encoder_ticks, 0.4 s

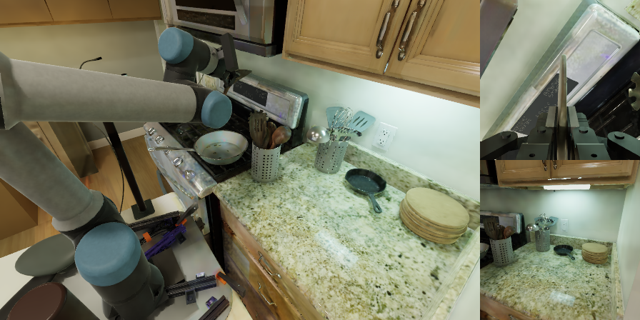R joints -173 -101 120 -174 -76 57, 520 262 456, 84 35 -41, -17 -55 -82, 6. Camera 72 -381 664, 47 65 -59, 81 -59 0
83,900,3416,65,1185,2697,6

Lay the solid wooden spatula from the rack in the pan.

142,1127,3435,-150,1160,3070,0
